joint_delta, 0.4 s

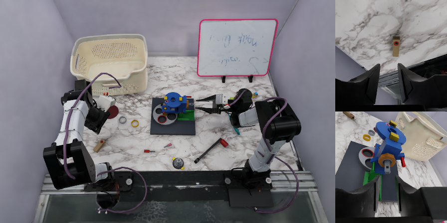R joints 8 105 33 73 -78 -26, 324 -101 136, 10 100 0, 89 -9 45, 30. L joints 9 76 59 -65 4 41, 209 362 124, 14 -3 -99, -51 -86 -5, 36. Camera -168 55 940, 49 -1 -87, -1 -100 1

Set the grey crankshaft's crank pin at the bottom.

R500500500500500500501 L505508411515467513499
